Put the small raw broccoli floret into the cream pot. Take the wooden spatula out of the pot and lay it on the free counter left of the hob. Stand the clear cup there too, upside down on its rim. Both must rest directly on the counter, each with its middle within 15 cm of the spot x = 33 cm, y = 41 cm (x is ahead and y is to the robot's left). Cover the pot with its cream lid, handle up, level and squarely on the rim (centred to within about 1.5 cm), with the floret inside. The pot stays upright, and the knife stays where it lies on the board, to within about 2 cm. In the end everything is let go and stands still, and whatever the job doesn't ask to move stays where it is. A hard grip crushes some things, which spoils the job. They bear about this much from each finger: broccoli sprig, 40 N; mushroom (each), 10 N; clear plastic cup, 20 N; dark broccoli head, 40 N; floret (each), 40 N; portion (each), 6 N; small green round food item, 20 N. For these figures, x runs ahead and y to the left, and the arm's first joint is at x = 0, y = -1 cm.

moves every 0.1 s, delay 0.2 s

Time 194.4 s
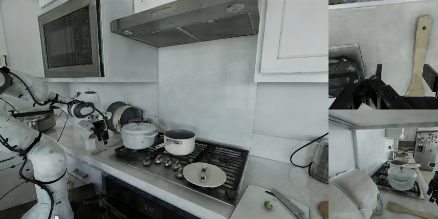C510 R401599498505597524422489562062e340506382

R537488467503507503500
R539487467503507502500
R540487467502506501500
R542487466500506499500
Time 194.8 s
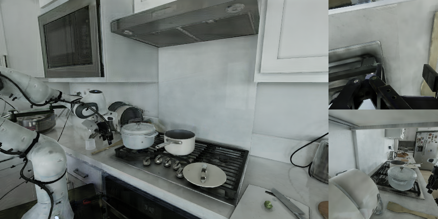C510 R411596490502596529427481566062e338508378

R543487465498506498500
R543487465497506497500
R543486465496506496500
R543484466496505496500
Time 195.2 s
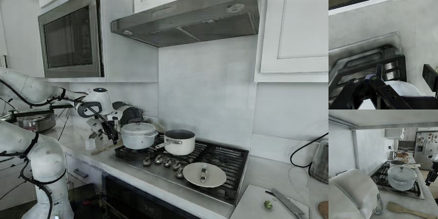C510 R422592482504595532431479569062e336510378

R543483467495505495500
R544482468494505495500e492497523
R544481468494505494500
R544481468493505494500
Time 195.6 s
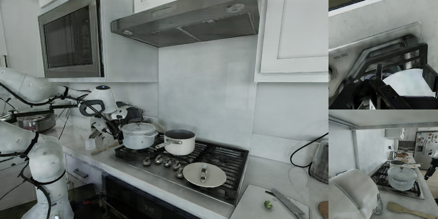C510 R434588475509594531434482573062e333510381

R545481467493505494500
R545482467492505495500
R545483468492505495500
R546483469492505495500
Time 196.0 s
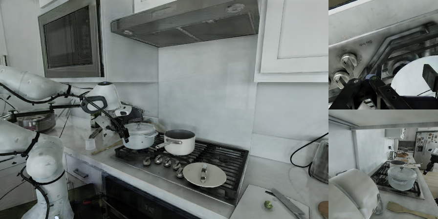C510 R445583467518594528436489576062e332510385

R547484469493505495500
R548484469493505495500
R550484469493506495500
R552485469493506494500
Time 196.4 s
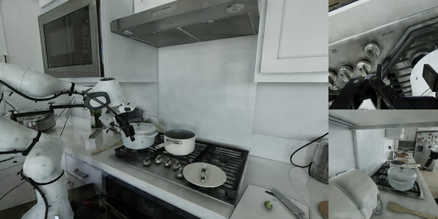C510 R456578459524594524440495580062e333508390

R553486470493506494500
R553488470494505494500
R554489469494505494500
R553490469494505494500
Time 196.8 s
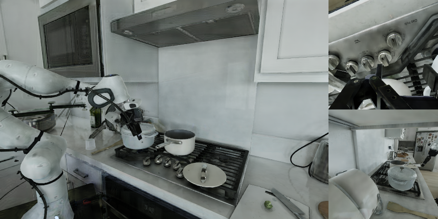C510 R468573451530593519444501583062e336505394

R554491469494506495500
R554493469495506495500
R554494469495505495500
R555496468496505495500
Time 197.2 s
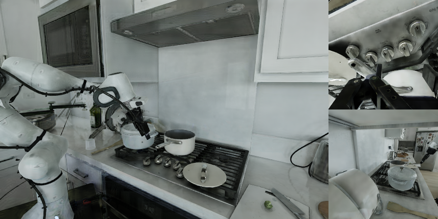C510 R480571444536592515449506586062e342501398

R555497468496505495500
R555498468496505495500
R555500468496505496500
R555502469496505496500
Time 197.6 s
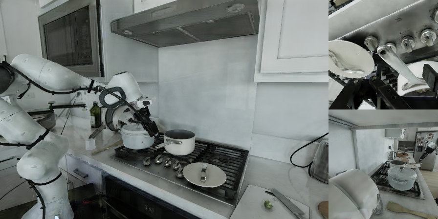C510 R493569436542590513453509588062e350498401

R555503469497505496500
R555505469497505496500
R555507469497505496500
R555508469497505497500
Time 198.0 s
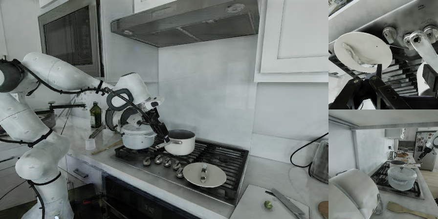C510 R506570428546588511458511590062e360495403

R555510469498505497500
R555512469499505497500
R555513470499504497500
R554515470499504497500
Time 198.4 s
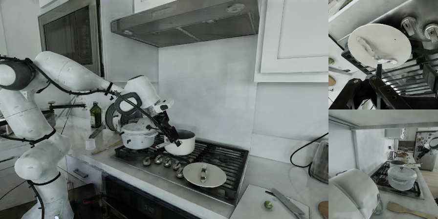C510 R518572421550586509464512592062e371494403

R554516472500504497500
R554516473501504497500
R554518473502504497500
R554519473502504497500
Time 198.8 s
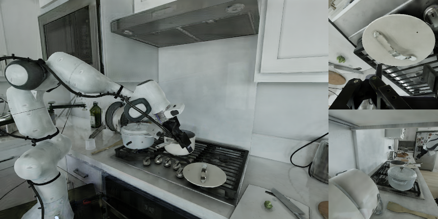C510 R530575413553585507468512594062e383493403

R553520473502504497500
R553521474502504498500
R553521474502504498500
R553521474502504497500
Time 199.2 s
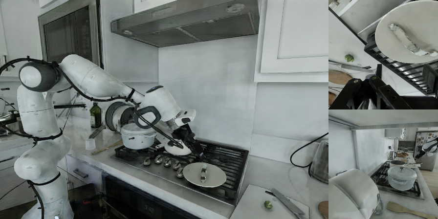C510 R543580406555583508472509596062e395495403

R553521473502504497500
R553522473502504497500
R553522473502504497500
R554522473503504497500
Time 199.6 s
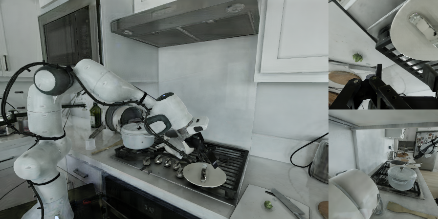C510 R554585400557582508477507597062e407499403

R554522473503504497500
R553522474503504497500
R553523475503503497500
R551522477503503497500
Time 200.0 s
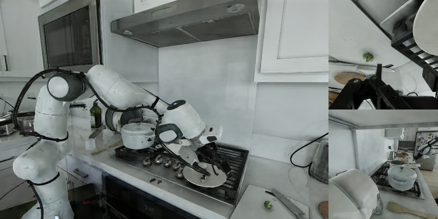C510 R566591393559580507481505598062e419505402

R547520479503503497500
R542518481503503497500
R531513487502502498500
R526511489
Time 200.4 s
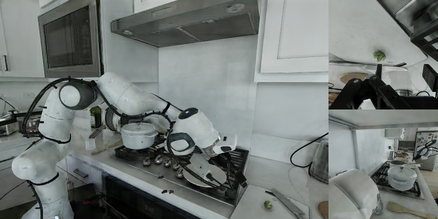C510 R577595387561579507485503599062e428511400

R523510490502501498500
R521509490
R519510490
R517510490
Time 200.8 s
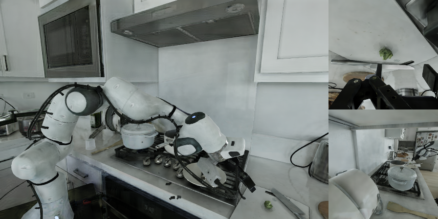C510 R583597385562578507486502599062e433516399

R516510491502501499500
R515510492
R514510492
R512509494
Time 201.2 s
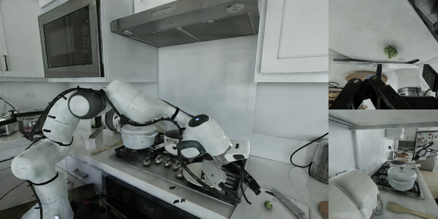C510 R586598383563577507487502599062e435518398

R509508495
R507507496
R505506496
R504506496
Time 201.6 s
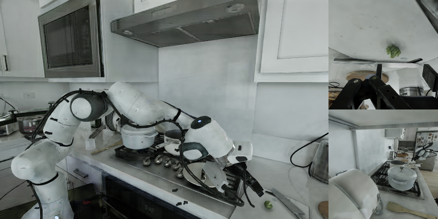C510 R588599382564577507488502599062e437520397

R504507497
R503506497
R502505498
R501502500
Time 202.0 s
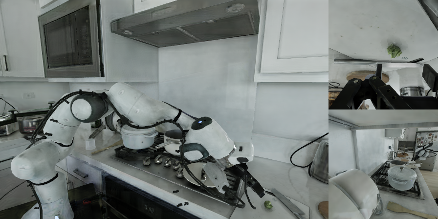C510 R588600381564577507488501599062e438520397

R500500501
hold
hold
hold
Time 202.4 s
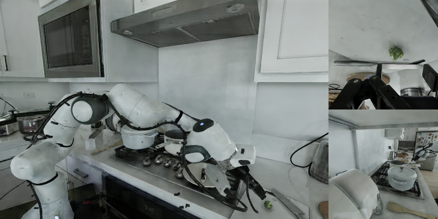C510 R589601381564577508488500599062e438521396

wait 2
R504505499501493499500
R509510499501485498500
R515515496501479496500
R520517492501477495500
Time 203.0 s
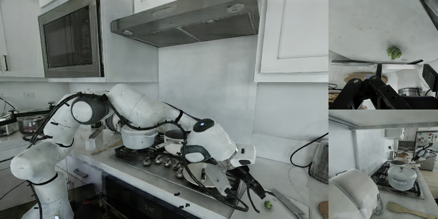C510 R589601383563577512481500598062e439523394

R524519492501476495500
R526520495502476495500
R527520500502483495500
R527520503501490496500
